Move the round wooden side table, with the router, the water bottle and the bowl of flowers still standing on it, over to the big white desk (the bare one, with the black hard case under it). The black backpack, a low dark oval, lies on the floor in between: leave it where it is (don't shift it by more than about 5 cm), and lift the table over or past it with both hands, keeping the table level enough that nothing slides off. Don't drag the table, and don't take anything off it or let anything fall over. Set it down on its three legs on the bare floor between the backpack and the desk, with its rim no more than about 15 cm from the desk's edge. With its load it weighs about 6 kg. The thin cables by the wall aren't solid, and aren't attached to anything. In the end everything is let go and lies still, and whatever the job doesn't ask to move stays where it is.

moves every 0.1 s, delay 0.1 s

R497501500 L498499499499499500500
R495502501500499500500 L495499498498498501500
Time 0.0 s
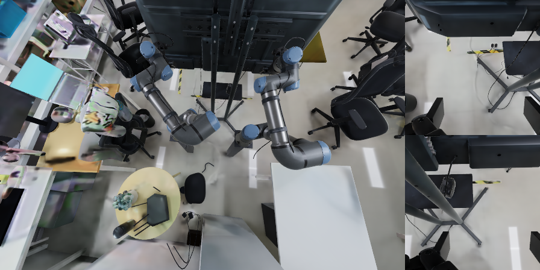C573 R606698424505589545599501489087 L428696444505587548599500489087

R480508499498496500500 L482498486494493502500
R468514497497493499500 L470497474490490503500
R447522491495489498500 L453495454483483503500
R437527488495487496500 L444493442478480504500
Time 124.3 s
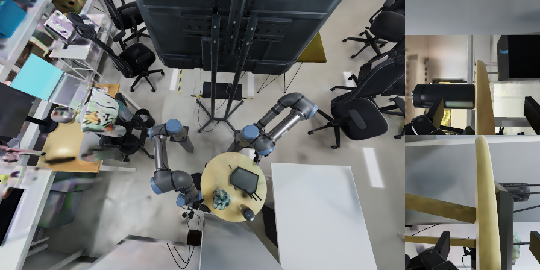C573 R613836273465499406501400501087 L508837175594498466501600499088

R524501519501501500500 L481502482
R524501519 L481502482
R524501519 L481503483
R523501518 L482502484501499500500
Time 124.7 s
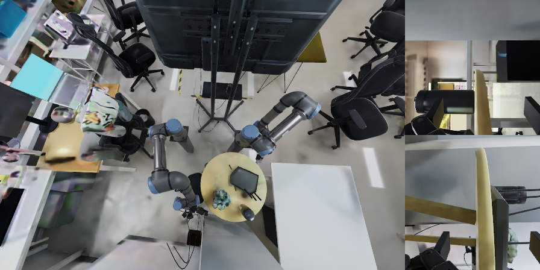C573 R621836280464499407501400500087 L502836169594499467501600499088

R517501513 L486503488
R512501509 L490502492
R506500504 L496503497
R503500502 L498503499
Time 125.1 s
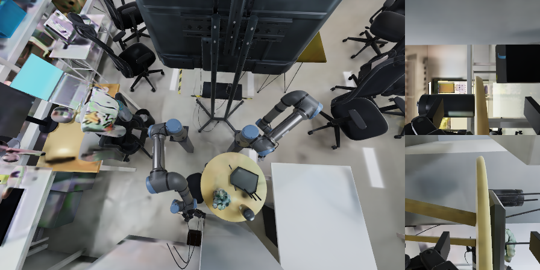C573 R627836284464499407501400500087 L497836165595499468501600499088

L500503501
L500503501
L500502501
hold
hold
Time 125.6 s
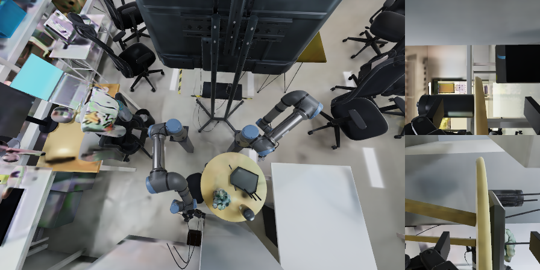C573 R628836284464500407501400500087 L497837165595499468501600500088

hold
hold
hold
hold
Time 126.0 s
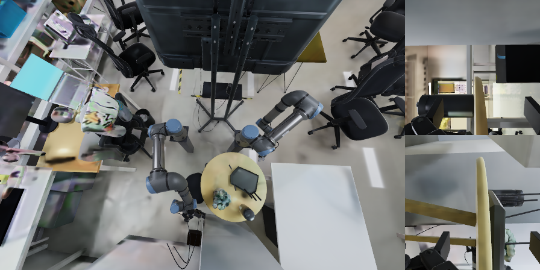C573 R628836284464500407501400500087 L497837165595499468501600500088

hold
hold
hold
hold
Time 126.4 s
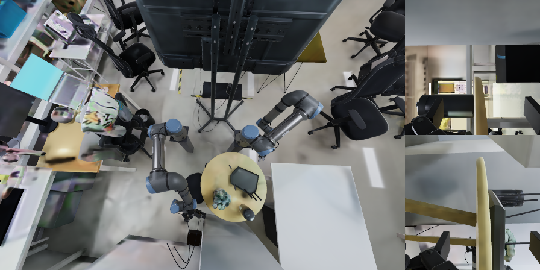C573 R628836284464500407501400500087 L497837165595499468501600500088

hold
hold
hold
hold
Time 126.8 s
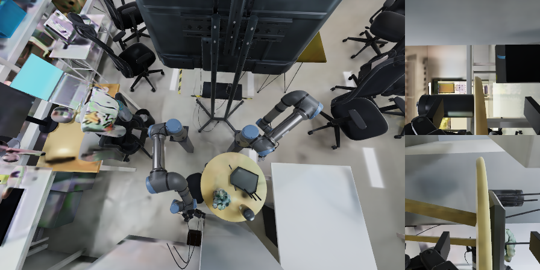C573 R628836284464500407501400500087 L497837165595499468501600500088

done
